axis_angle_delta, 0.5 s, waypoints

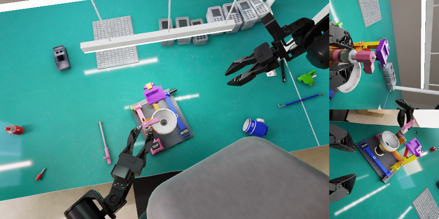R 413 -245 222, -8 73 -67, 89 -25 -37, 46. L 298 95 182, 83 -49 -25, -51 -86 -2, 29. Camera 168 51 861, 27 -6 -96, -21 -98 0

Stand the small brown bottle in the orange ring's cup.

right position: 0.0 0.0 0.0; gripper: 4.6
left position: 0.1 0.0 -0.8; rotation: -0.72 0.68 0.13 0.2; gripper: 0.0
